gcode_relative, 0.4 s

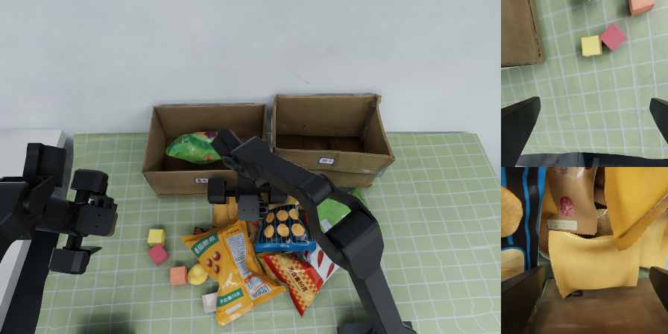R 369 -32 63, 5 5 -100, 1 100 5, 86. L 261 264 208, 21 -18 -96, -96 16 -24, 86. Camera 3 -29 878, 50 -2 -87, -4 -100 0

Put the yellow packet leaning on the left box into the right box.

T1 G91 G1 X1.3 Y-0.4 Z-19.1 A0.0 B2.2 C-0.2 S86.0
T2 G91 G1 X0.0 Y0.0 Z0.0 A0.0 B0.0 C0.0 S86.0
